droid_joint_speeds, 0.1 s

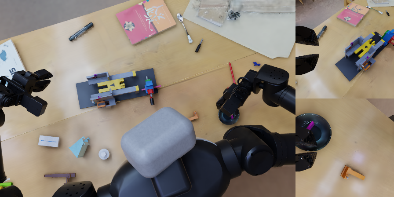R joints 56 -70 -18 -119 19 -15 62, 150 -334 35, -17 29 -94, 87 50 0, 12. L joints -30 60 -17 -97 -10 -34 -81, 465 270 265, 22 -45 -87, -55 68 -49, 18. Camera 96 24 1403, 15 -6 -99, -35 -94 0

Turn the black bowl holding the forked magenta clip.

[0.00, -0.03, 0.00, 0.01, -0.01, -0.01, 0.00, 1.00, 0.00, 0.00, 0.00, 0.00, 0.00, 0.00, 0.00, 0.79]
